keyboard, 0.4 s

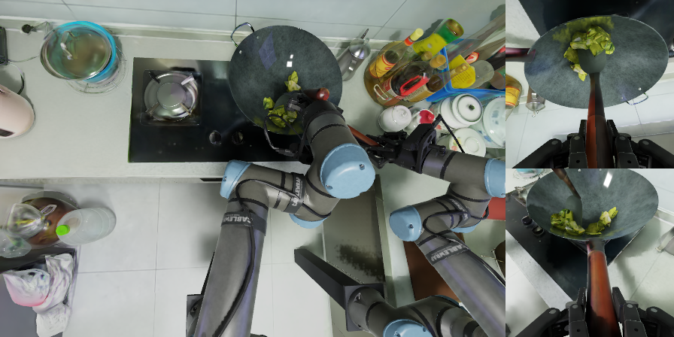R 428 628 182, -47 74 47, 71 1 70, 37. L 194 508 266, 4 67 74, -99 -9 14, 29. Camera 848, 10 98 14, 99 -10 0

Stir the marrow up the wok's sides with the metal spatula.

R> x37 L> a7 r11 w48 k3 e2 l2 x29
